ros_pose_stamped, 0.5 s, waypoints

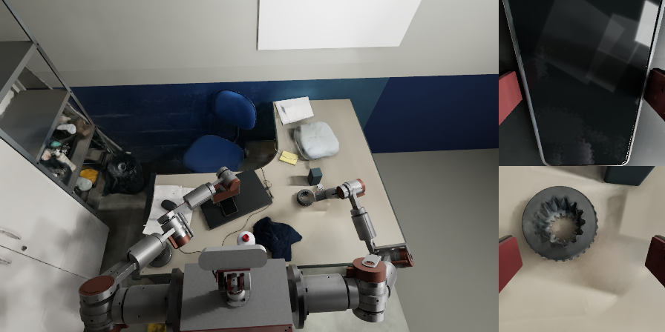R 555 -433 111, 45 11 -89, 22 -98 -1, 84. L 581 58 39, 1 0 -100, 37 -93 0, 84. Camera -149 -21 1428, 57 -4 -82, -6 -100 1
right_pose: {position: {x: 0.5548, y: -0.4332, z: 0.1110}, orientation: {x: -0.966, y: -0.106, z: -0.235, w: 0.030}}
right_gripper: {position: 0.0840}
left_pose: {position: {x: 0.5807, y: 0.0584, z: 0.0386}, orientation: {x: -0.982, y: -0.188, z: -0.006, w: 0.001}}
left_gripper: {position: 0.0840}

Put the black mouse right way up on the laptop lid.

right_pose: {position: {x: 0.5536, y: -0.4323, z: 0.1085}, orientation: {x: -0.966, y: -0.108, z: -0.233, w: 0.029}}
right_gripper: {position: 0.0836}
left_pose: {position: {x: 0.5844, y: 0.1962, z: 0.0964}, orientation: {x: -0.942, y: -0.333, z: 0.027, w: -0.024}}
